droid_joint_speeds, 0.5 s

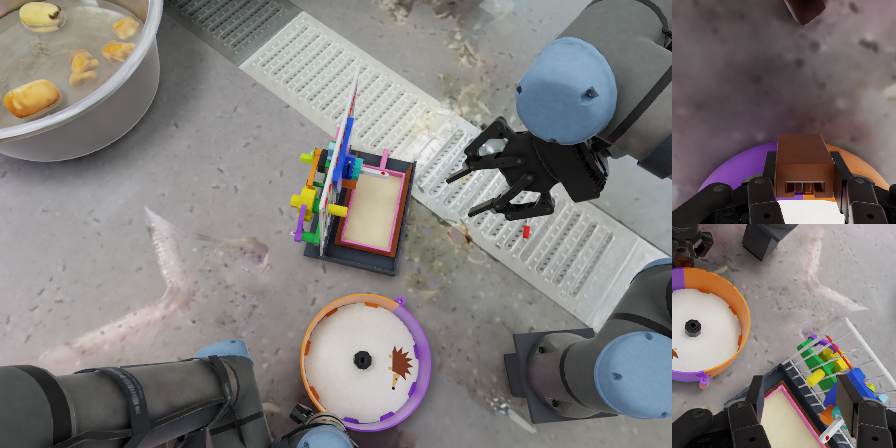R joints -48 -84 -102 -237 -122 98, 260 -132 460, -8 65 -75, 77 52 37, 52. L joints -166 -100 -156 -14 90 -219, -60 86 98, 1 0 -100, 61 79 0, 37. Camera 43 84 973, 34 -6 -94, -8 -100 3

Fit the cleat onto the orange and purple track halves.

[0.00, 0.00, 0.00, 0.00, 0.00, 0.00, 0.41, 0.00, -0.05, -0.01, 0.05, 0.00, 0.00, 1.00]
